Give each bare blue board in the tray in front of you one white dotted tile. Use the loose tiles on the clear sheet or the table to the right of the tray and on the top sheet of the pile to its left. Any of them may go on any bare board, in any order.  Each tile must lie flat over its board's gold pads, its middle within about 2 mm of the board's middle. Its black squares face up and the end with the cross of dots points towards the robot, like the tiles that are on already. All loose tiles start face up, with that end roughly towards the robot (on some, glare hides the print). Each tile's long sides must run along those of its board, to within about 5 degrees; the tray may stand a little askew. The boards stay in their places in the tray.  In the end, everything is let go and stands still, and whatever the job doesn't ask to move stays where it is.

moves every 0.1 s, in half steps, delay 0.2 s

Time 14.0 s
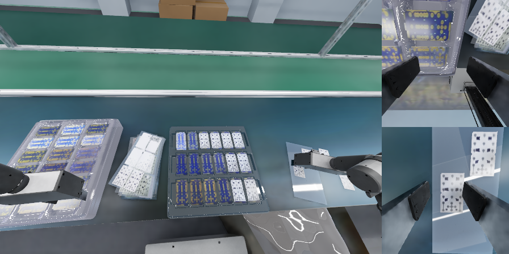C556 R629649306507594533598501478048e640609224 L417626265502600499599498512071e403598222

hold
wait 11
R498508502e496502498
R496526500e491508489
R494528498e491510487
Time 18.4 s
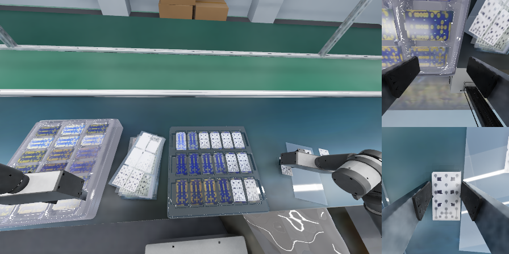C556 R602648306500594533599505486042e631607229 L417626265502600499599498512071e403598222

R325488453498482502500e437470536
R340492442500482498500e438470532
R358496434500486496500e440468526
R382500433502488494500e442468522
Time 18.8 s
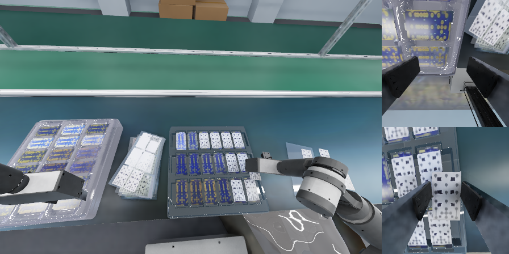C556 R564646296495595532600506497042e619601236 L417626265502600499599498512071e403598222

R408502437502490494500e449472514
R434504447502492494500e457476511
R455504463502494494500e467480508
R476502478e480488505
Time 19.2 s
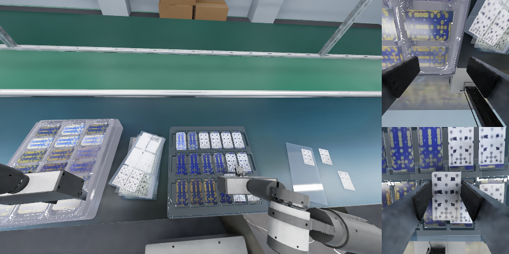C556 R544647283496594533600503504042e609596240 L417626265502600499599498512071e403598222

R491502491e492496501
hold
hold
hold
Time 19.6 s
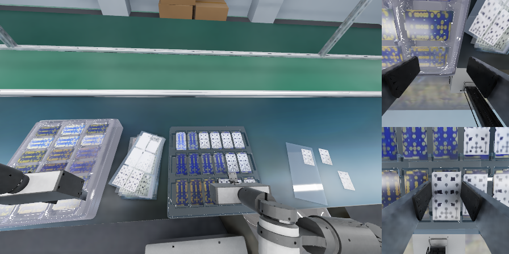C556 R540647280497594533600501505042e606594240 L417626265502600499599498512071e403598222

hold
R500506500e498504496
R500520498e499514488
R500522498e499516486
R500510498e499508492
hold
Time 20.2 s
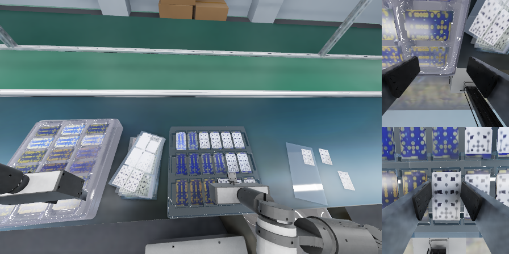C556 R541650281497594534600501505042e605595240 L417626265502600499599498512071e403598222

hold
hold
hold
R500500500500500500514
R500500500500500500505
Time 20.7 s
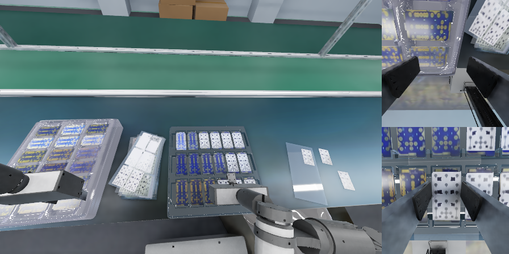C556 R540650280497594534600501505042e605596239 L417626265502600499599498512071e403598222

R500500500500500500495
hold
hold
hold
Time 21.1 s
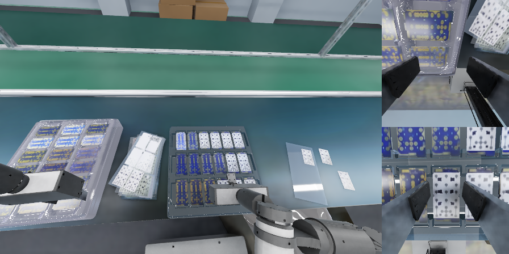C556 R540650280497594534600501505047e605596239 L417626265502600499599498512071e403598222

hold
R500490500
R500480500
R500480500500500500505
R500482500500500500505
R500490500e503486514
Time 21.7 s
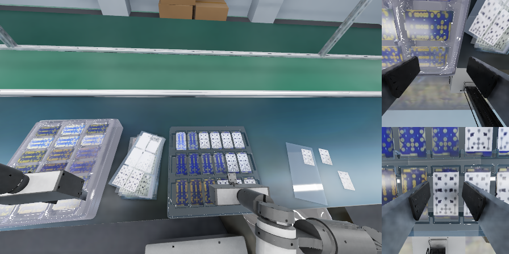C556 R541648280498594533600501505050e605595239 L417626265502600499599498512071e403598222

Re505488512
hold
hold
hold
